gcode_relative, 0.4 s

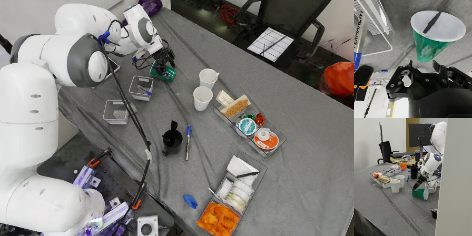R 684 166 71, 10 -49 -87, 97 24 -2, 68. Camera 182 -291 894, 35 29 -89, 64 -77 0

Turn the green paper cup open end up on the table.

G91 G1 X-0.4 Y1.6 Z-9.7 A0.0 B0.0 C0.0 S67.9
